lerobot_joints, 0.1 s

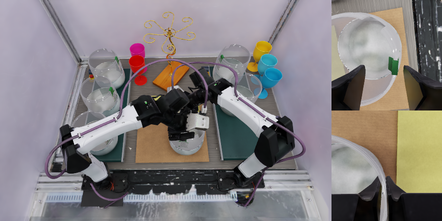R joints 33 90 77 -49 -34 -50, 265 -44 176, 2 69 -72, 100 2 5, 8. L joints -63 90 90 -54 18 31, 143 -51 231, -3 -64 -77, -99 14 -8, 54. Camera -169 8 955, 49 2 -87, -1 -100 -2
{"right_j1.pos": 32.9, "right_j2.pos": 90.2, "right_j3.pos": 77.4, "right_j4.pos": -49.0, "right_j5.pos": -34.3, "right_j6.pos": -50.5, "right_grip.pos": 9, "left_j1.pos": -63.0, "left_j2.pos": 89.6, "left_j3.pos": 89.5, "left_j4.pos": -53.7, "left_j5.pos": 18.0, "left_j6.pos": 30.6, "left_grip.pos": 60}

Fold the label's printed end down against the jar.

{"right_j1.pos": 32.7, "right_j2.pos": 90.0, "right_j3.pos": 78.4, "right_j4.pos": -48.4, "right_j5.pos": -33.5, "right_j6.pos": -50.3, "right_grip.pos": 0, "left_j1.pos": -60.6, "left_j2.pos": 90.8, "left_j3.pos": 103.2, "left_j4.pos": -67.9, "left_j5.pos": 18.9, "left_j6.pos": 31.0, "left_grip.pos": 60}
